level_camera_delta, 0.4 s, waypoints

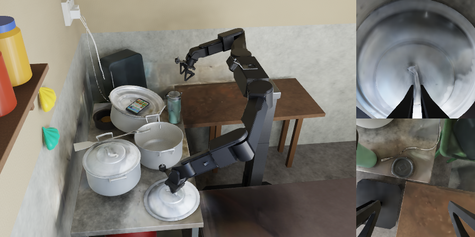R 37 1058 2050, -40 91 -12, -27 0 96, 100. L -23 1205 1153, -20 96 17, 63 -1 78, 10. Camera 1268, 0 56 83, 100 0 0

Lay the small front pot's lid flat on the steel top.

R500500500500500500501 L499497500499500501540
